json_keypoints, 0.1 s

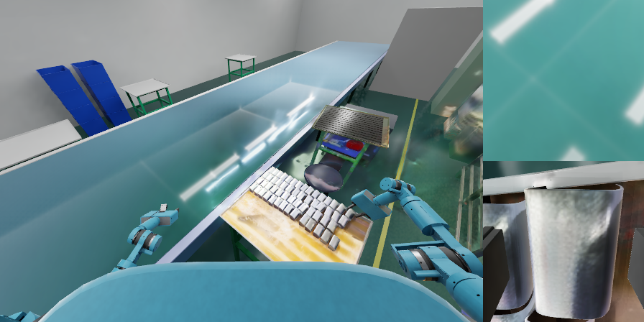R 541 -606 50, 23 20 -95, -71 -63 -30, 49. L 534 417 96, 74 1 -68, 1 -100 0, 72. Base. Camera 58 0 905, 73 2 -68, 0 -100 -3
{"right": {"points": [513.5, -630.9, 164.5, 565.1, -584.6, 60.7, 516.0, -628.3, 39.7]}, "left": {"points": [445.9, 416.2, 177.0, 535.0, 371.3, 96.1, 533.7, 463.3, 95.8]}, "base": [0.0, 0.0, 0.000]}

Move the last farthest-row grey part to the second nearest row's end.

{"right": {"points": [513.4, -630.4, 161.5, 564.9, -584.2, 57.7, 516.3, -627.5, 36.8]}, "left": {"points": [445.9, 416.3, 177.1, 535.1, 371.5, 96.1, 533.7, 463.5, 96.0]}}
